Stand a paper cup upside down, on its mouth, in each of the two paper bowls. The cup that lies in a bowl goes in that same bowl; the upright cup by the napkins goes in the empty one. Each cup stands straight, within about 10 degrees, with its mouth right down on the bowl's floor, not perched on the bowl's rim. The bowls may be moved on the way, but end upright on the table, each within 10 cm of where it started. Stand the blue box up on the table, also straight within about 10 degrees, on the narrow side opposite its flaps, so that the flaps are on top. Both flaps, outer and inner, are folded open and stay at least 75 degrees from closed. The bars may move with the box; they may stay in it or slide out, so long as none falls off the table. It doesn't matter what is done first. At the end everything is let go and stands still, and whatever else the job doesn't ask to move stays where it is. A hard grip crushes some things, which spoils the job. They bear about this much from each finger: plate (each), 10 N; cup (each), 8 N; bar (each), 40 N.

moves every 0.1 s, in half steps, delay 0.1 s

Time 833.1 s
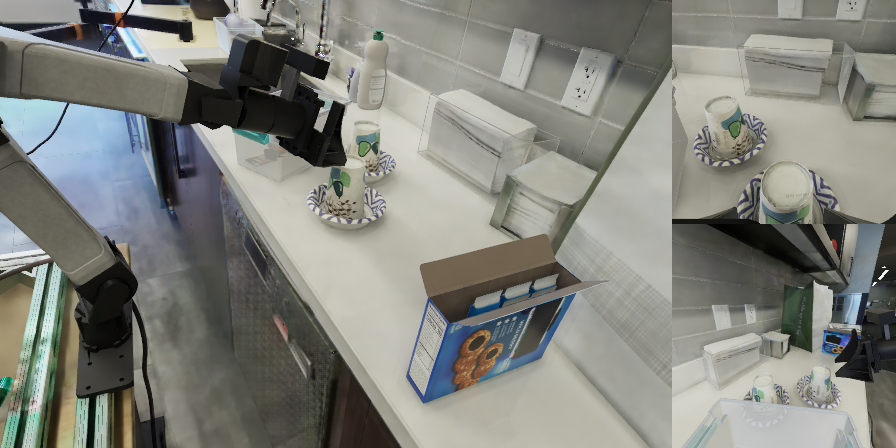C535 R507581421573533559563500422075

R481450481499500498500
R480452479
R483452482501500497500
R487454484
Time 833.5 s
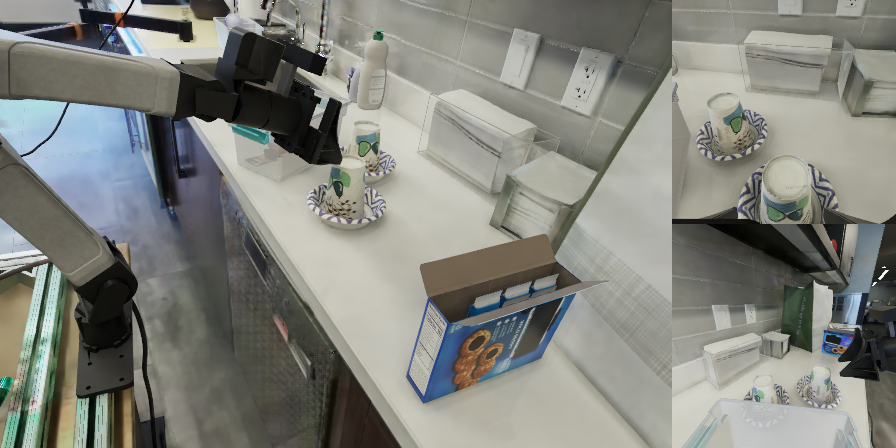C535 R505580420573535559563501422075

R492456489
R493458488
R494456489
R494456489502502495500
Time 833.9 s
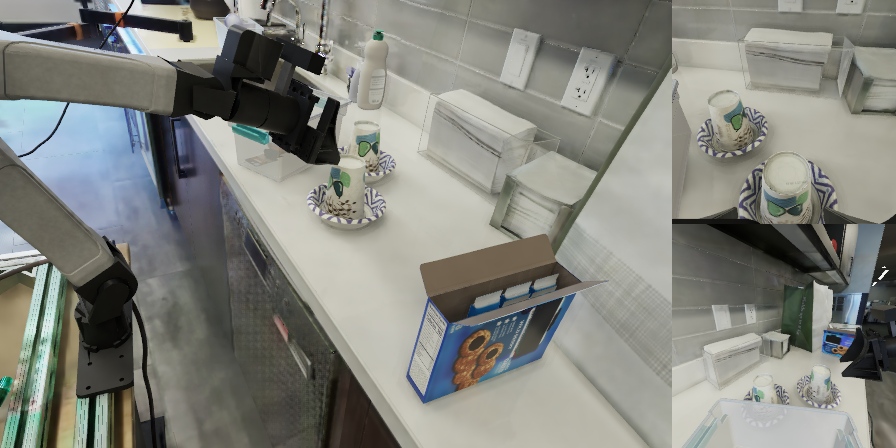C535 R504580419573537558563501422075

R495458491503502494500
R499474494
R500496496
R501510497
